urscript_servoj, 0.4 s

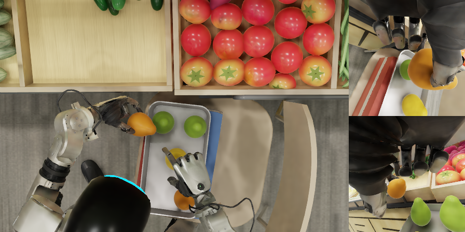R joints -8 -43 19 -17 -49 -23 -10, 141 -37 358, -13 62 -77, -81 -52 -28, 63, tips -14 -71 143, -14 -152 137, 5 -90 99, 16 -92 90, 31 -98 80. L joints -22 18 7 -20 30 36 -57, 193 90 324, -29 -87 -39, 71 7 -70, 52, tips -20 75 139, -19 142 134, -3 95 93, 11 99 86, 25 101 78. Camera 359 -71 1457, -10 7 -99, 39 -92 -10
servoj([-0.1322, -0.7509, 0.3340, -0.2998, -0.8465, -0.4092, -0.1663]) # right
rq_move(32) # right
set_thumb([-0.014, -0.071, 0.143]) # right
set_index([-0.014, -0.152, 0.137]) # right
set_middle([0.005, -0.090, 0.099]) # right
set_ring([0.016, -0.092, 0.090]) # right
set_little([0.031, -0.098, 0.080]) # right
servoj([-0.3804, 0.3198, 0.1281, -0.3434, 0.5189, 0.6196, -0.9908]) # left
rq_move(74) # left
set_thumb([-0.020, 0.075, 0.139]) # left
set_index([-0.019, 0.142, 0.134]) # left
set_middle([-0.003, 0.095, 0.093]) # left
set_ring([0.011, 0.099, 0.086]) # left
set_little([0.025, 0.101, 0.078]) # left

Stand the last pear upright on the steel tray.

servoj([-0.1854, -0.8093, 0.3146, -0.2551, -0.8160, -0.5251, -0.2283]) # right
rq_move(21) # right
set_thumb([-0.014, -0.072, 0.143]) # right
set_index([-0.014, -0.151, 0.138]) # right
set_middle([0.005, -0.090, 0.098]) # right
servoj([-0.3075, 0.2547, 0.1709, -0.2684, 0.3781, 0.3878, -0.9464]) # left
rq_move(94) # left
